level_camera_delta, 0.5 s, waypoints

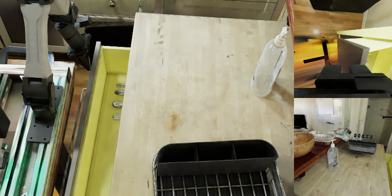R -223 1089 840, 37 93 -5, 92 -38 -7, 0. Camera 1001, 0 84 54, 100 0 0

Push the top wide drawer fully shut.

R502501504501500499500
